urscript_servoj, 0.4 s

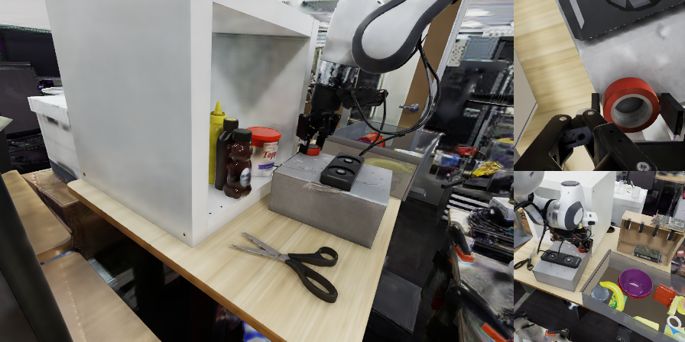R joints -39 3 35 -141 -6 150 20, 515 -34 113, 13 -3 -99, 30 95 1, 60. Camera 310 588 313, 46 -79 -40, -84 -54 10
servoj([-0.6802, 0.0567, 0.6140, -2.4547, -0.1067, 2.6227, 0.3461])
rq_move(81)

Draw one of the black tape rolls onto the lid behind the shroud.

servoj([-0.6816, 0.0530, 0.6125, -2.4539, -0.1005, 2.6234, 0.3406])
rq_move(79)
